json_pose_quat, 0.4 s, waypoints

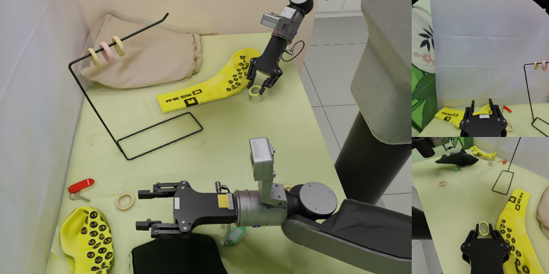R 220 -234 33, 49 59 -64, 77 -64 0, 29. L 474 188 162, 100 -1 9, -1 -100 0, 44. Camera 394 460 635, -3 -66 -75, -100 7 -1
{"right": {"position": [0.220, -0.234, 0.033], "rotation": [0.182, -0.820, -0.383, -0.384], "gripper": 0.029}, "left": {"position": [0.474, 0.188, 0.162], "rotation": [0.003, 0.676, -0.001, 0.737], "gripper": 0.044}}

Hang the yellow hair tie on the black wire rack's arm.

{"right": {"position": [0.220, -0.234, 0.051], "rotation": [0.182, -0.820, -0.385, -0.383], "gripper": 0.028}, "left": {"position": [0.474, 0.190, 0.162], "rotation": [0.002, 0.676, 0.000, 0.737], "gripper": 0.045}}
